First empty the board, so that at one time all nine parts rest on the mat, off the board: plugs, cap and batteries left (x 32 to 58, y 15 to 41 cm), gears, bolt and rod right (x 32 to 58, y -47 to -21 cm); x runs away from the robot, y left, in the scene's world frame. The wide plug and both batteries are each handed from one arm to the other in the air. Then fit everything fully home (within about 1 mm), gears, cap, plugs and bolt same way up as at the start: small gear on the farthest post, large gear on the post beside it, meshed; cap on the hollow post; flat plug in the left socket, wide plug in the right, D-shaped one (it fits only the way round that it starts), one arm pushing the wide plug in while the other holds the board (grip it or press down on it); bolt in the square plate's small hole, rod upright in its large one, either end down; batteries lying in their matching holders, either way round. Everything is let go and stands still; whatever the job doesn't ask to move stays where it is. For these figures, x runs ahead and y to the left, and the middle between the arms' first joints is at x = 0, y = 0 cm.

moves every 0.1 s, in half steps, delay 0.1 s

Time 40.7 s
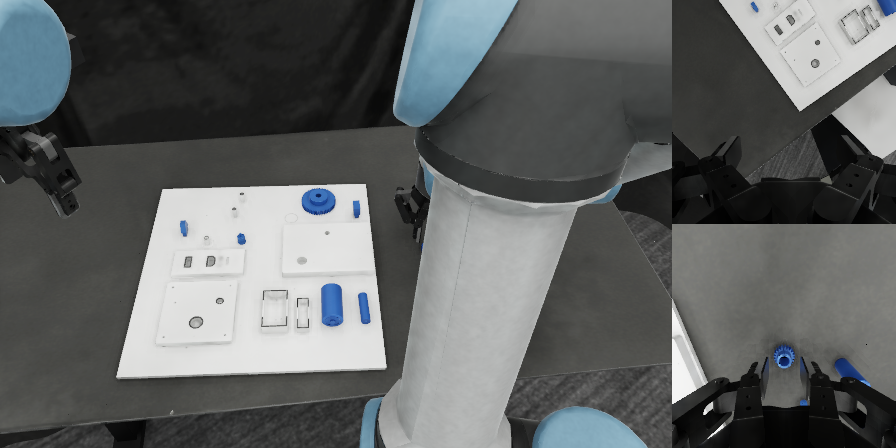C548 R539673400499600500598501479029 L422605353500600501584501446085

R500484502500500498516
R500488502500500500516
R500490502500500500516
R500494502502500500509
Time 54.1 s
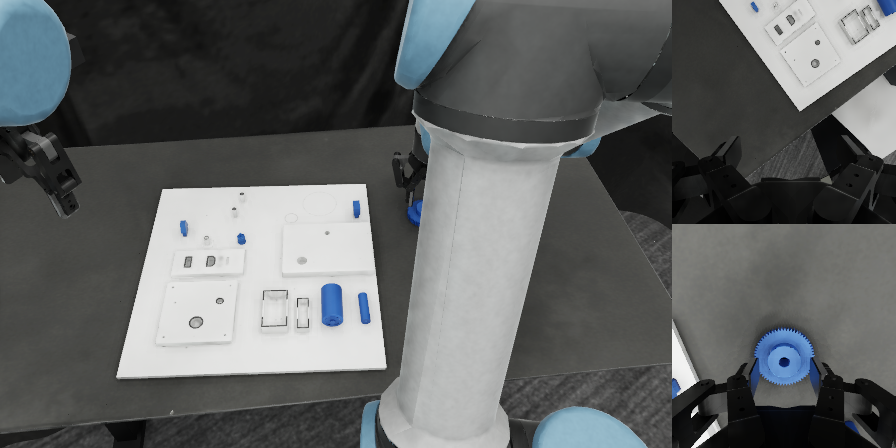C548 R540674420500600500598500479045 L422605353500600501584501446085

R502492502
R502494502
R502494502
R500496502
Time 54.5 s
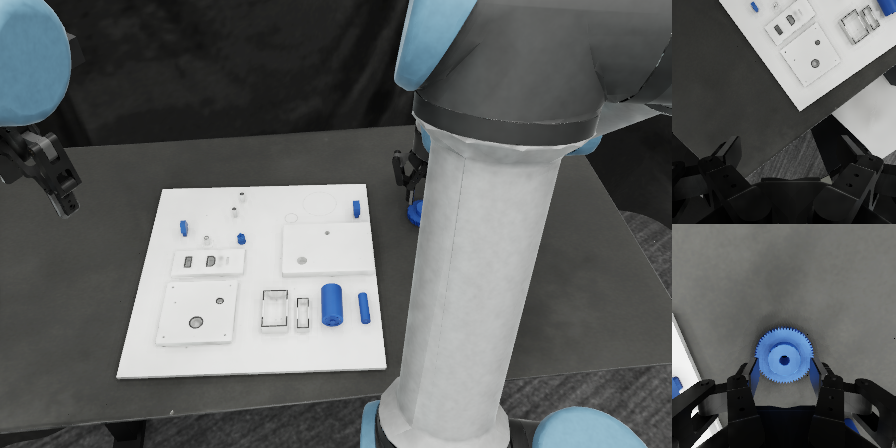C548 R540673420500600500598500479045 L422605353500600501584501446085

hold
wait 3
L504506511
L518522539500494500500
L539546580500488500500
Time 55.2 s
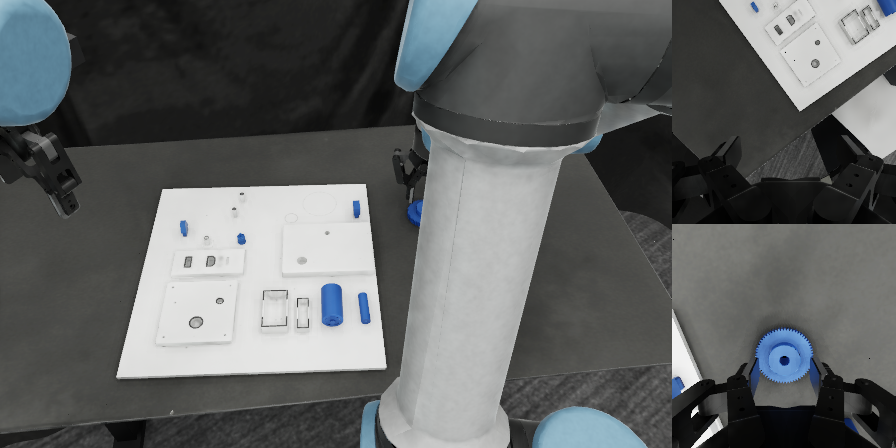C548 R540672421500600500598500479045 L422605354500600501584501446085

L564580624500482500500
L590620663498474500500
L612660689498470500500
L594634652498476500500
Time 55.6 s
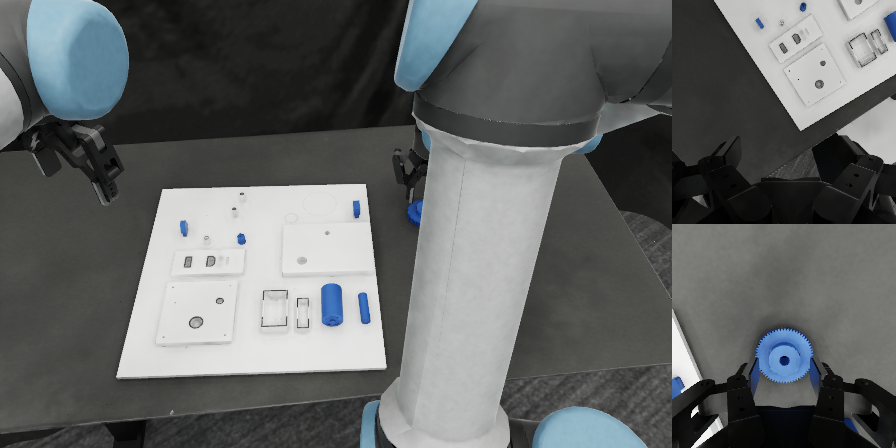C548 R540672421500600500598500479045 L429614367500600501588501452085

L606662654500472500500
L613686649500470498500
L592652615500476498500
L599678612500474498500
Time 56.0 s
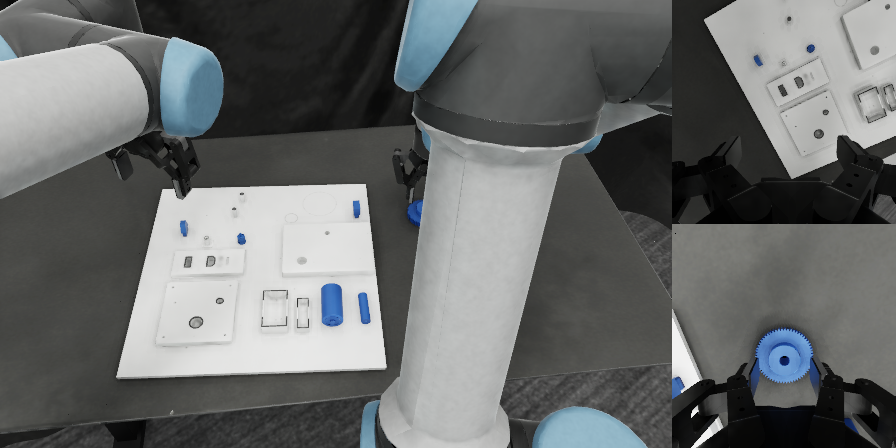C548 R540672421500600500598500479045 L441633386500600500593500463085

L599690600498474500500
L599700589498474500500
L589688574498476500500
L570650552500480500500
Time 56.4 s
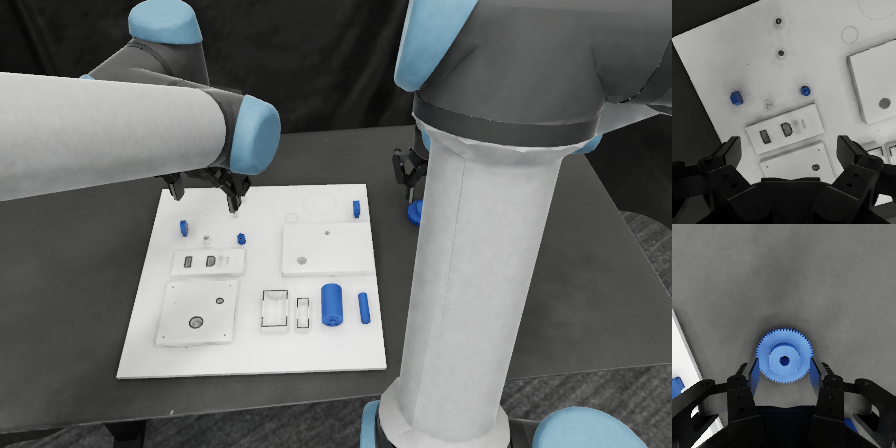C548 R540672421500600500598500479045 L453655398500600500596500473085

L547602532500488500500
L529560519500492500500
L516532511
L509514508
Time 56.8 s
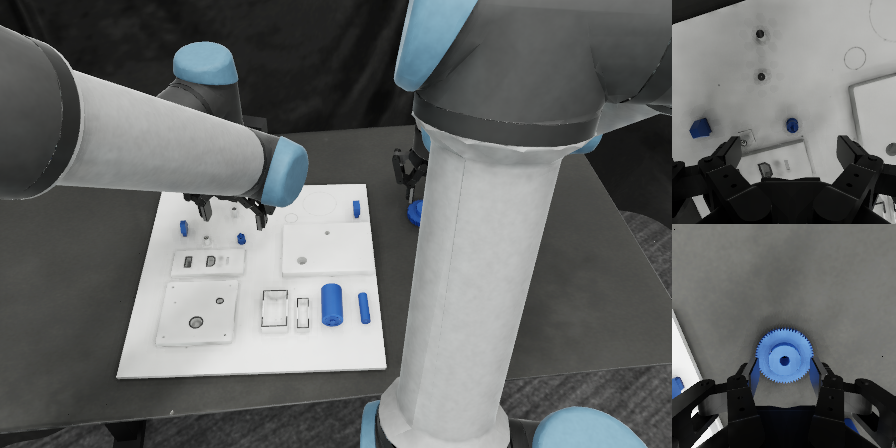C548 R540672421500600500598500479045 L459669403500600499598500479085

L505506505
L503502505
L504500503
hold
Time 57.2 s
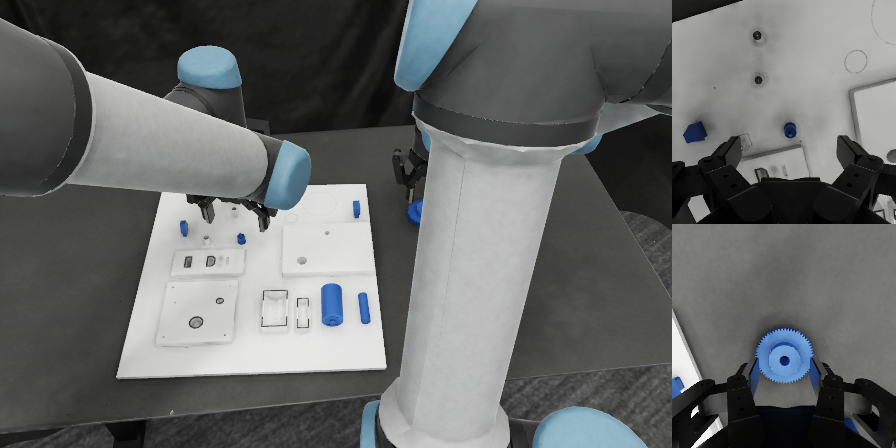C548 R540672421500600500598500479045 L460671404500600499598500480085

hold
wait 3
L500514500
L500538498500502498500
L501550496
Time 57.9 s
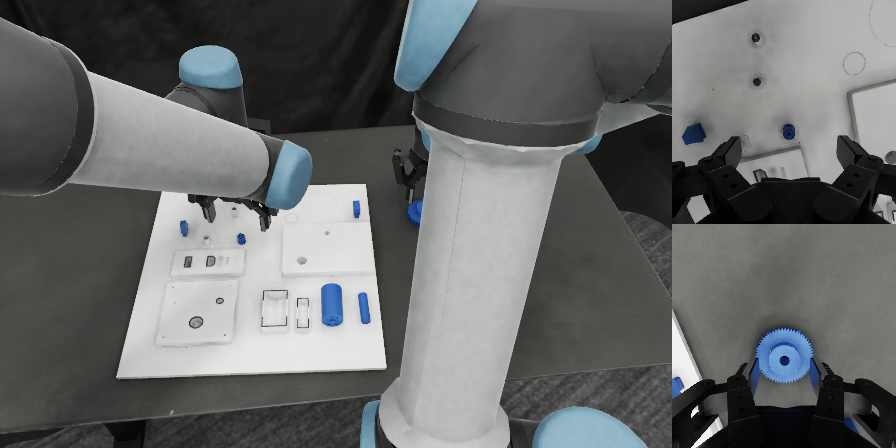C548 R540672421500600500598500479045 L460671404500600500598500480085

L501546496
L499534494
L497522493
L497514493
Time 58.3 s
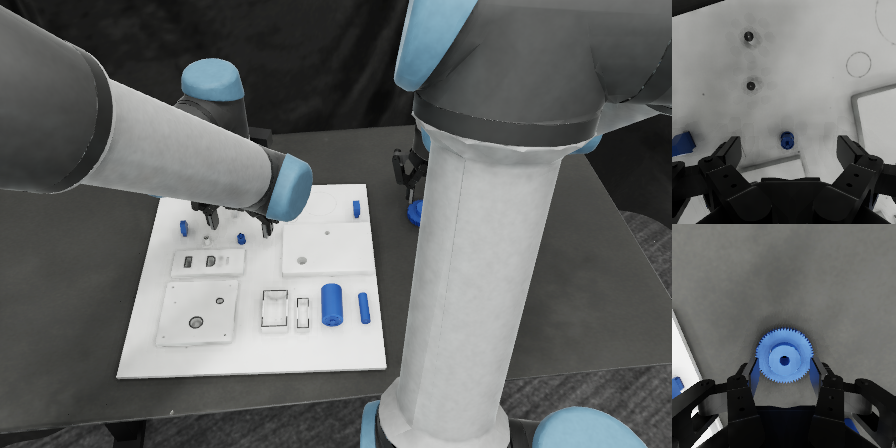C548 R540672421500600500598500479045 L461676404501600500598499479085

L497510493
L497506495
L497506495
L497504495
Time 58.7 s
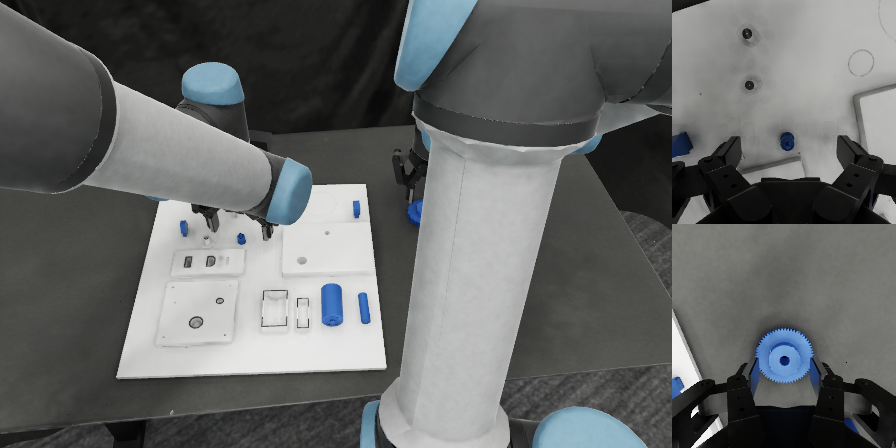C548 R540672421500600500598500479045 L461677404501600500598499479085

L498502498
hold
hold
hold
L500500500500500500460
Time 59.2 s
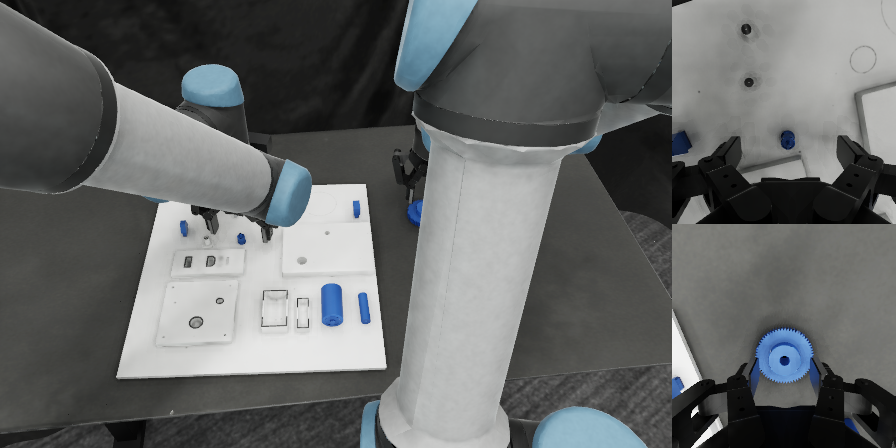C548 R540672421500600500598500479045 L460677403501600500598499479085

L500500500500500500460
L500500500500500500460
hold
L500500500500500500460
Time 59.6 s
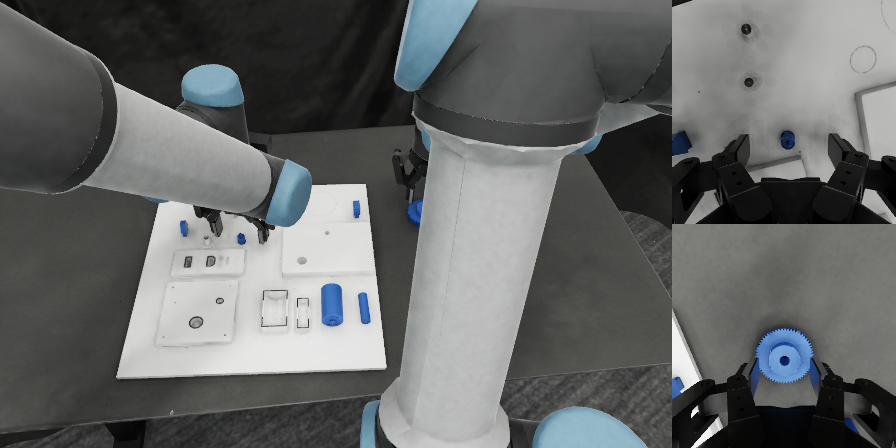C548 R540672421500600500598500479045 L460677403501600500598499479063

L500500500500500500460
L500500500500500500460
L500500500500500500460
L500500500500500500469
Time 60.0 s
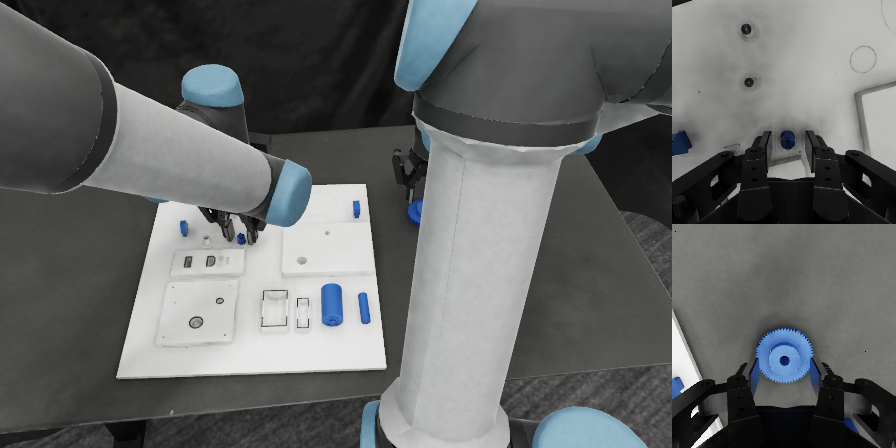C548 R540672421500600500598500479045 L460677403501600500598499479024

L500500500500500500483
L500500500500500500488
L500500500500500500488
L500500500500500500488
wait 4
L500488500
L500476500
L500464500
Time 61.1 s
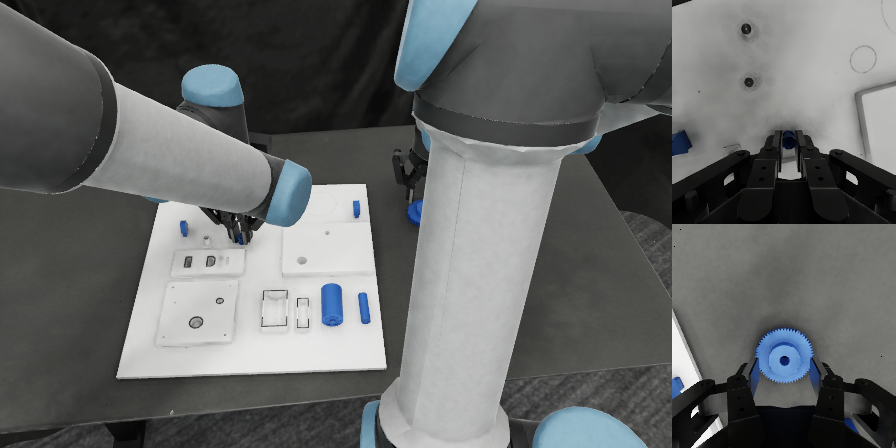C548 R540672421500600500598500479045 L460677403501600499598499479012

L502456502
L501450504
L501446504
L501444504
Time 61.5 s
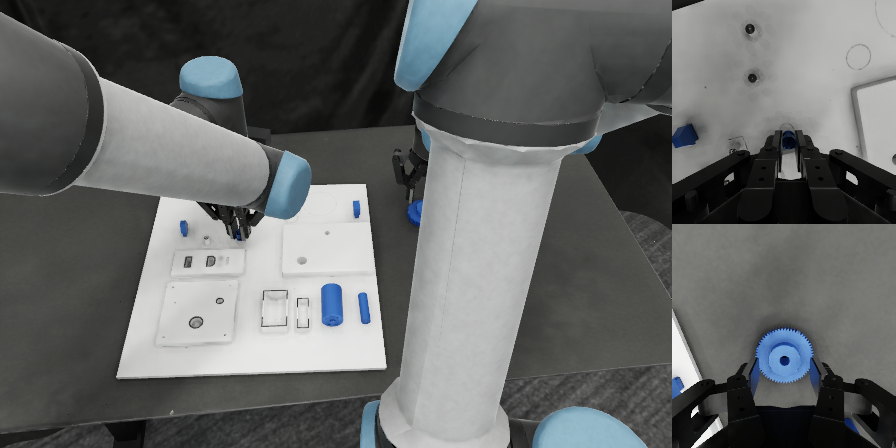C548 R540672421500600500598500479045 L460674403500600499598499479012

L501444504
L501456504
L503466507
L503478507
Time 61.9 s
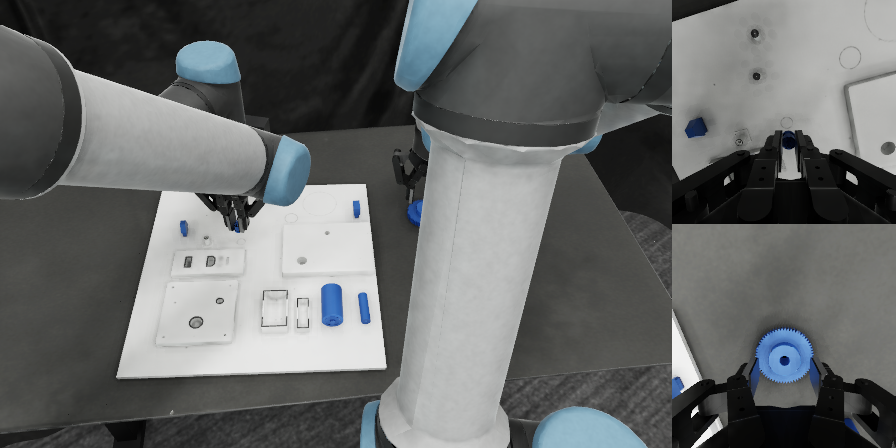C548 R540672421500600500598500479045 L460668403500600499598499479012

L503484507
L503488507
L501488504
L501490504
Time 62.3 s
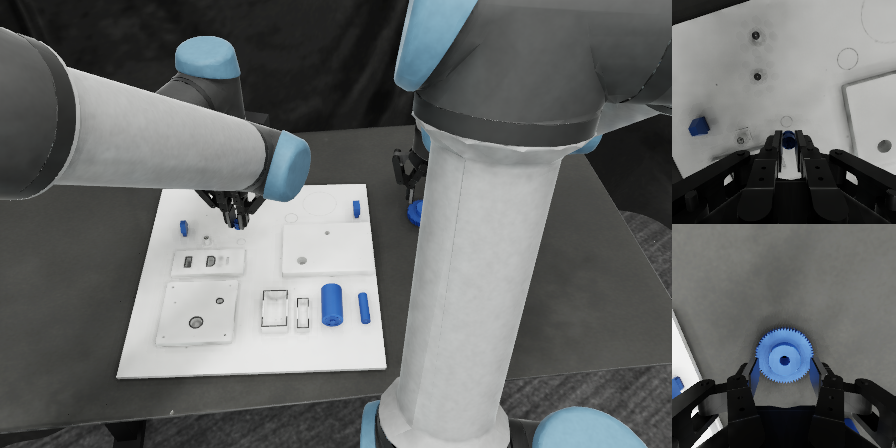C548 R540672421500600500598500479045 L460667403500600499598499479012

L501492504
L502496502
hold
hold
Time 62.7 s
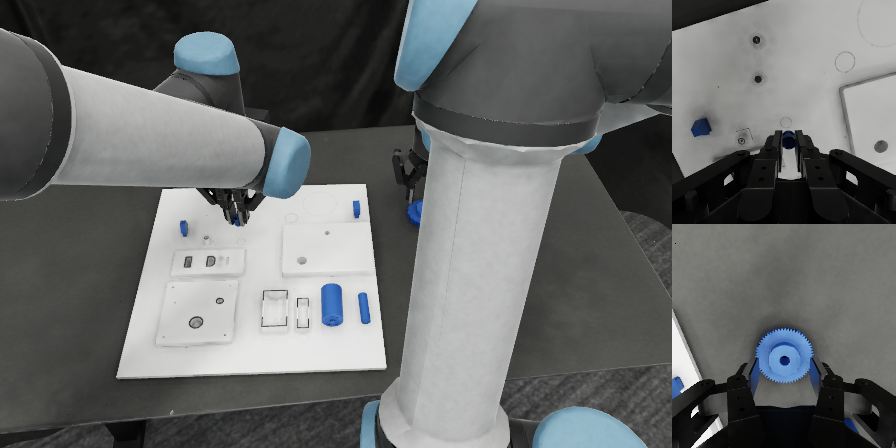C548 R540672421500600500598500479045 L460666403501600500598499479012

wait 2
L474506496
L411514485
L324524463
L234536427
L268532431
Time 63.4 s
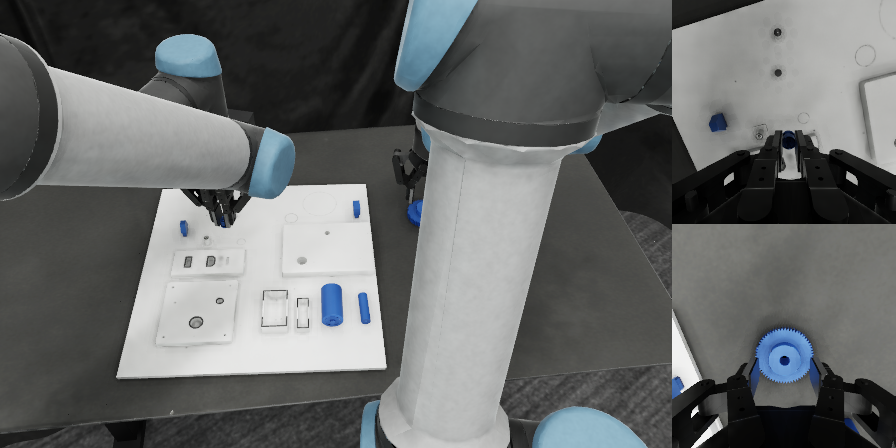C548 R540672421500600500598500479045 L451667402501600500598499479012

L228538392
L300530410
L274536373
L267538344
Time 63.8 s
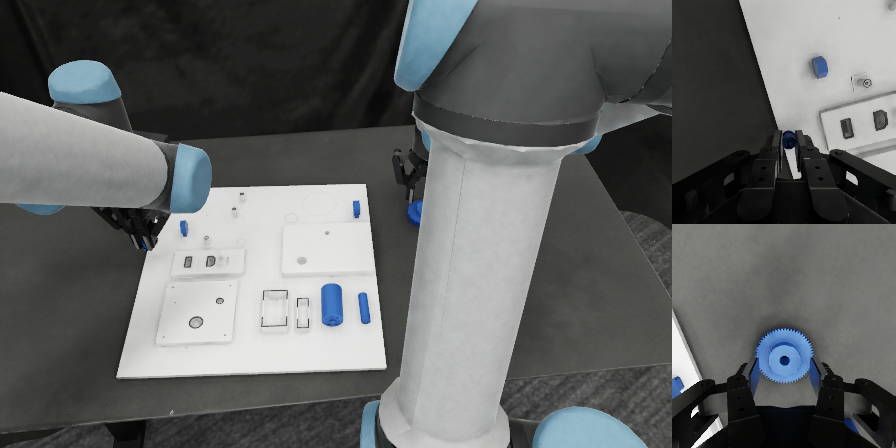C548 R540672421500600500598500479045 L421671392501600500598499479012

L316532366
L329530356
L372524379
L414518411
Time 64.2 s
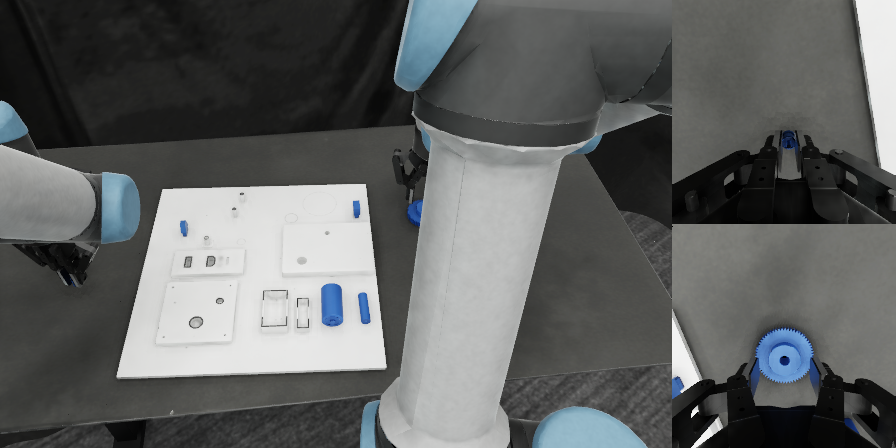C548 R540672421500600500598500479045 L397674377501600500598499479012

L447514441
L471508465
L487506482
L494504489
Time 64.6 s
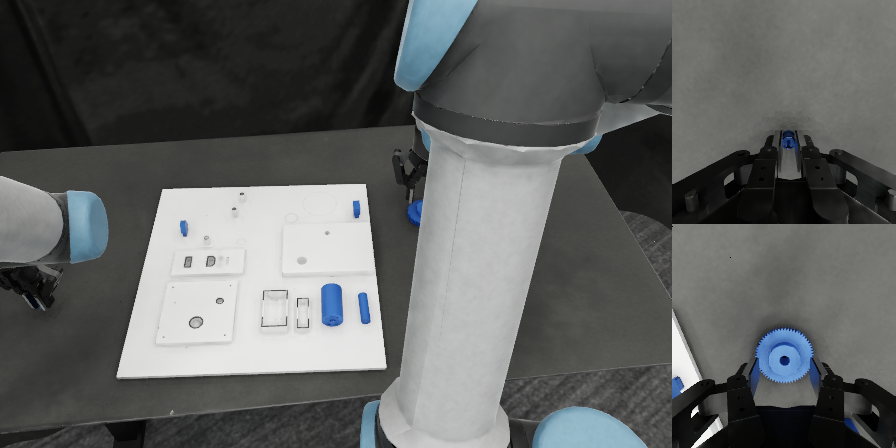C548 R540672421500600500598500479045 L388676368501600500598499479012

L497504491
L499504494
L501502496
hold
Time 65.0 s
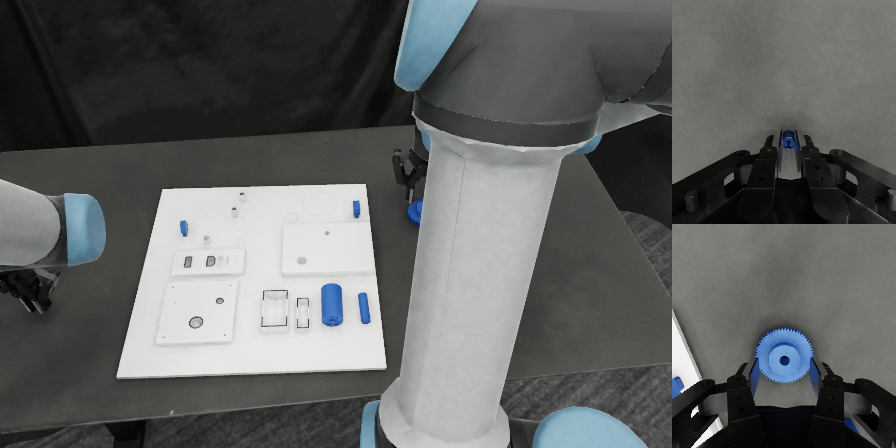C548 R540672421500600500598500479045 L388676367501600500598499479012

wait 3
L502506502
L502512502
L502516502
L502518500
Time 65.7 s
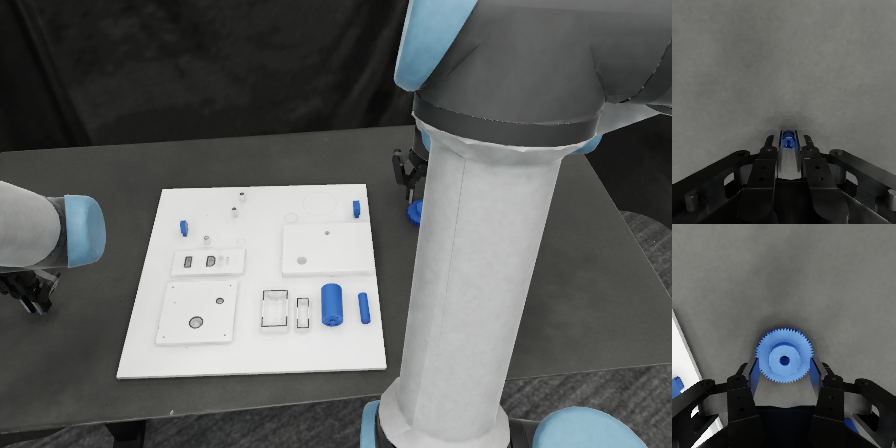C548 R540672421500600500598500479045 L388676367501600500598499479012

L502518500
L502516500
L500512500
L500510500
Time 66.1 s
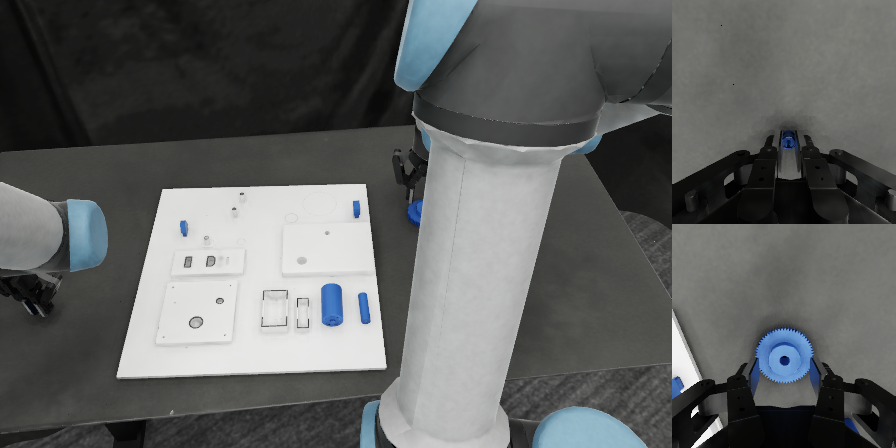C548 R540672421500600500598500479045 L388678367501600500598499479012

L500508498
L500506498
L500506498
L500504498
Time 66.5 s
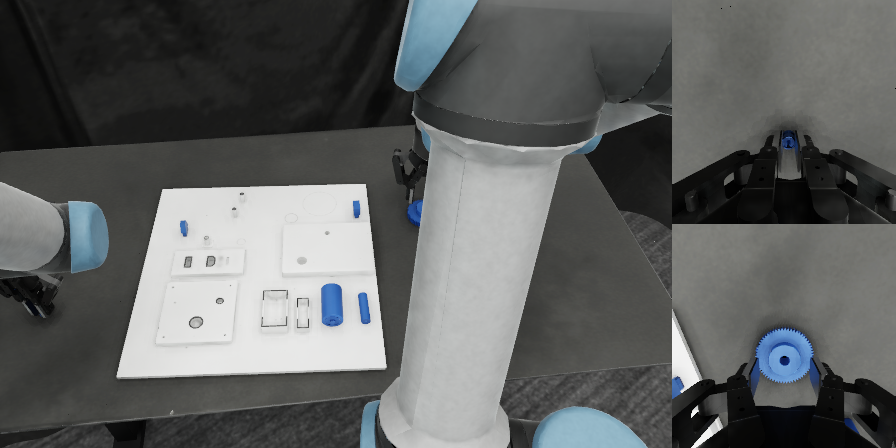C548 R540672421500600500598500479045 L388679367501600500598499479012

L500504500500500500515
L500502500500502500515
L500502500500502500515
L500502498500500500515
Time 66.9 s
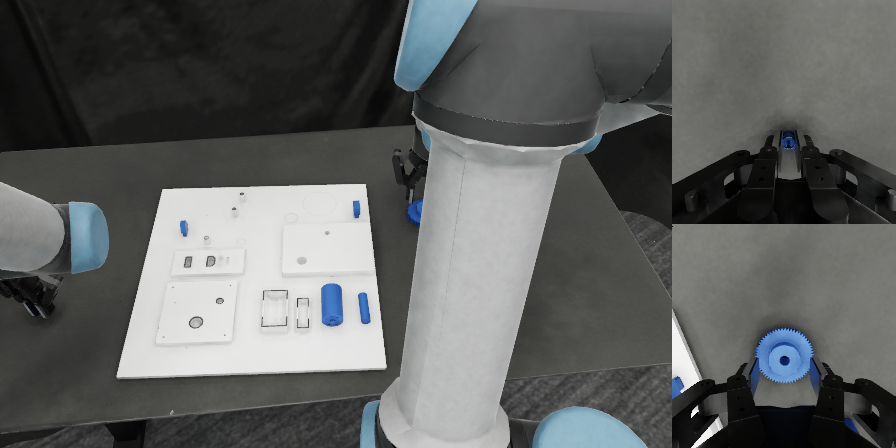C548 R540672421500600500598500479045 L388679367501600500598499479016

L500502498500500500506
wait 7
L500486502
L500476500
L500464502
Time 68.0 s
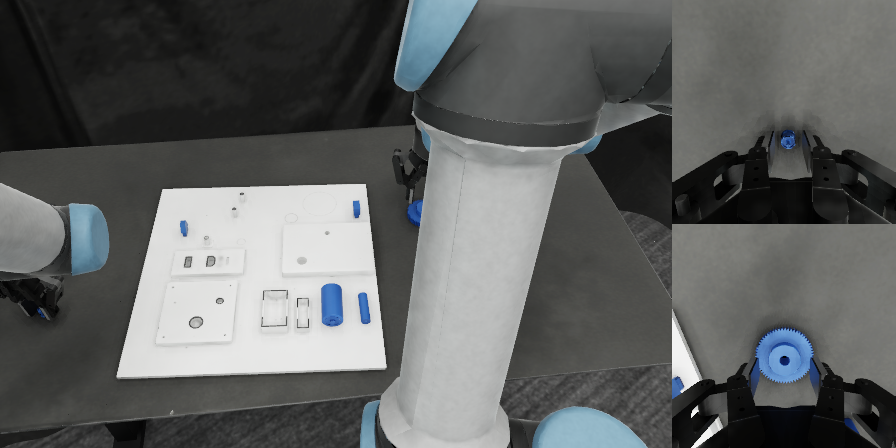C548 R540672421500600500598500479045 L388679367501600500598499479027

L499454504
L499454504
L499464504
L499474506
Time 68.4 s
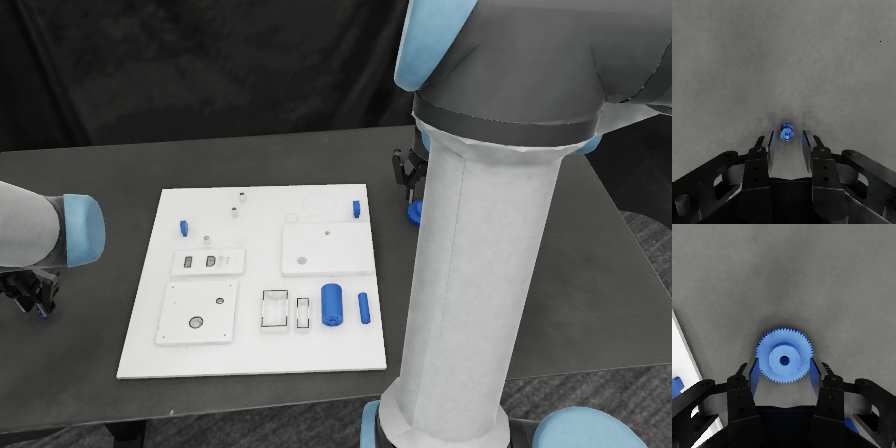C548 R540672421500600500598500479045 L388675367501600499598499479027

L499482506
L499488506
L499490506
L499492506
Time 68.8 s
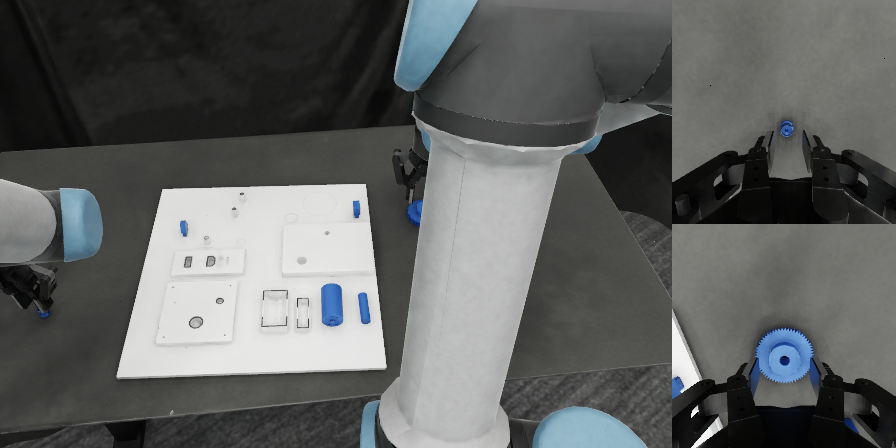C548 R540672421500600500598500479045 L388673367501600499598499479027

L499494506
L499496504
hold
hold
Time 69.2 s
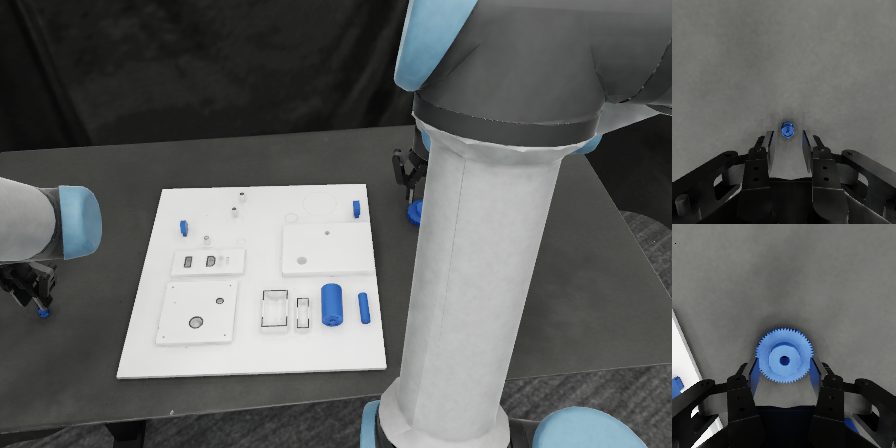C548 R540672421500600500598500479045 L388673367501600500598499479027

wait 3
L508500512
L530496541500494500500
L563492583500486500500
L604490629498476500500
L647488662498468500500
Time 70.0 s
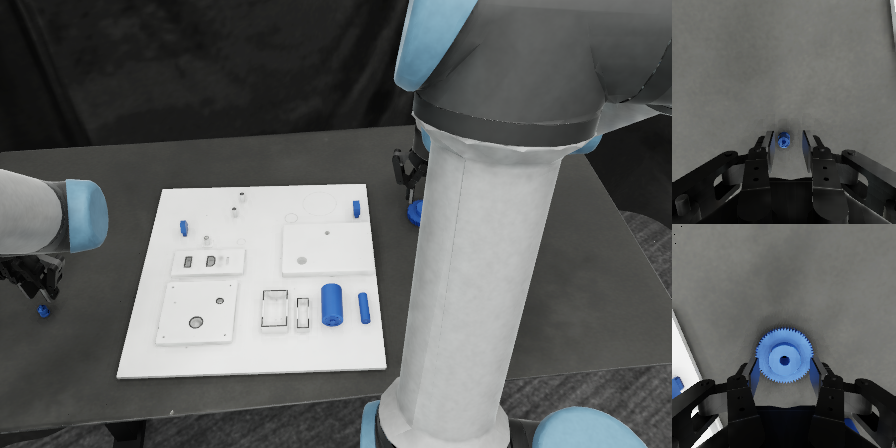C548 R540672421500600500598500479045 L391672372501600500598499481027

L686490683498462500500
L655494643498470500500
L672494638498470500500
L678496625498470502500
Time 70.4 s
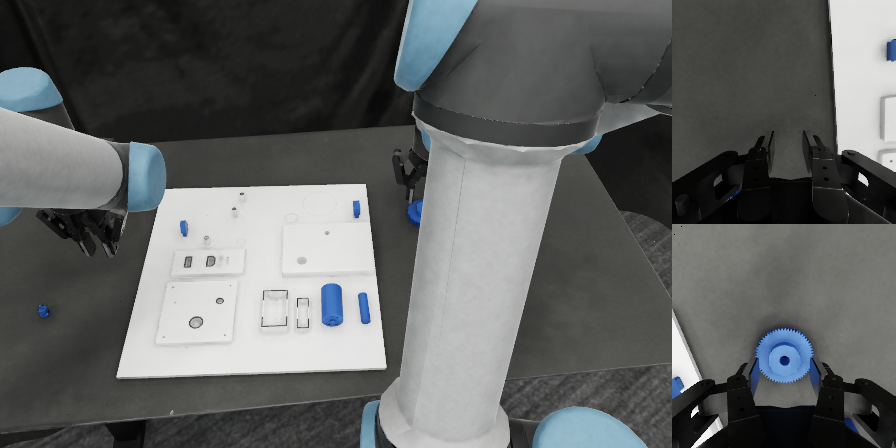C548 R540672421500600500598500479045 L409670392501600500600499495027

L676498612500472502500
L652500588500476502500
L606502558500484500500
L565504533498490500500
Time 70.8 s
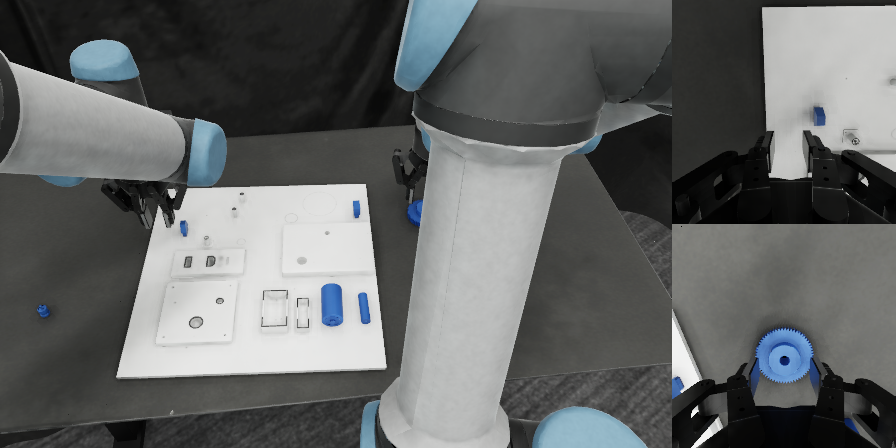C548 R540672421500600500598500479045 L429669406501600500600499506027

L534504516
L517506507
L510506502
L506506499
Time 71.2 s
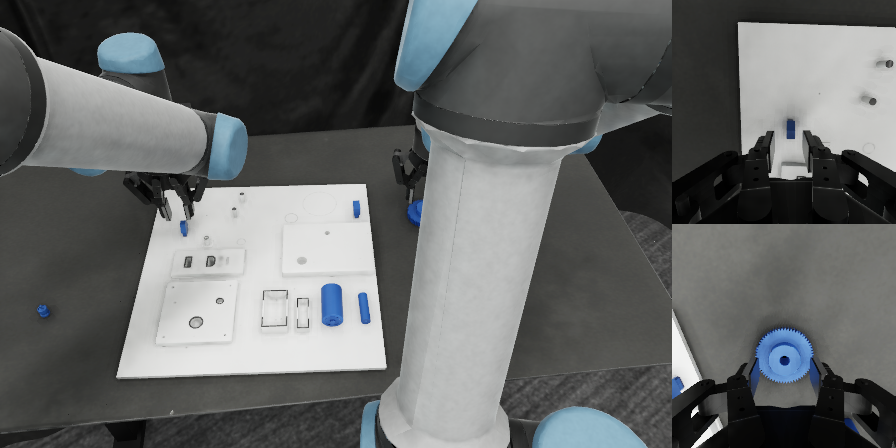C548 R540672421500600500598500479045 L434669409501600500600499509027

L504506499
L502504498
hold
hold
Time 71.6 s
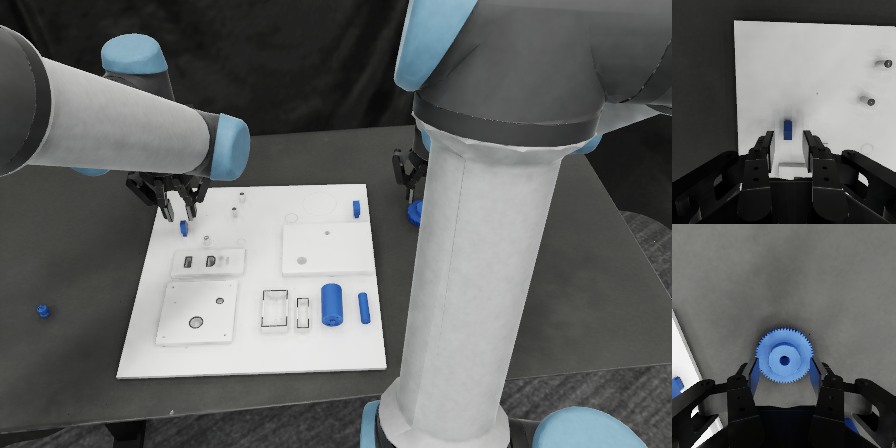C548 R540672421500600500598500479045 L435670409501600500600499510027

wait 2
L498510500502502500500
L498534500502506500500
L498544500502506500500
L498542498
L498530498
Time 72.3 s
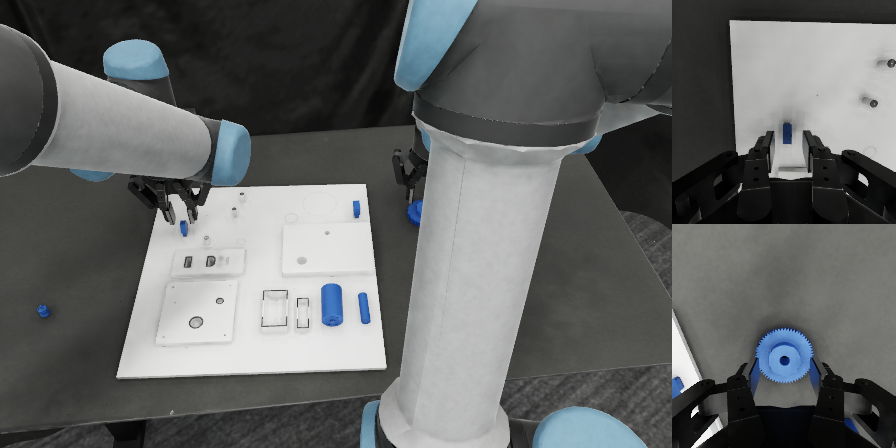C548 R540672421500600500598500479045 L435672409501600500600499508027

L498520498
L498512498
L498508498
L499504496
